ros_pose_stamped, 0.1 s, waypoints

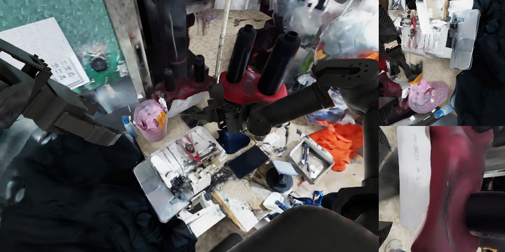R 600 -270 50, 85 5 -52, 3 -100 -5, 92. L 449 80 367, 9 -44 -90, 98 21 0, 88. Camera 165 53 699, 47 -30 -83, -53 -85 0
right_pose: {position: {x: 0.5998, y: -0.2696, z: 0.0496}, orientation: {x: -0.873, y: -0.001, z: -0.487, w: 0.030}}
right_gripper: {position: 0.0921}
left_pose: {position: {x: 0.4490, y: 0.0805, z: 0.3674}, orientation: {x: 0.613, y: 0.757, z: -0.144, w: 0.178}}
left_gripper: {position: 0.0875}

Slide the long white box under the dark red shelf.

finished: true
